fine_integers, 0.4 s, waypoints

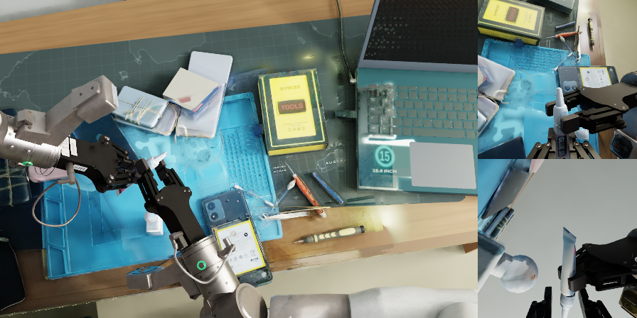R 432 29 140, 96 26 13, -26 54 80, 34. L 432 56 130, -19 -68 -70, -97 2 25, 15. Camera 136 -36 969, 31 -8 -95, -25 -97 0
43156,2928,14044,5010,14332,9836,3408,43190,5566,13022,17616,-16265,4514,1508

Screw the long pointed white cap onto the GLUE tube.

43350,2632,14292,3504,16409,10230,3414,43208,5689,12908,17675,-16261,4485,0
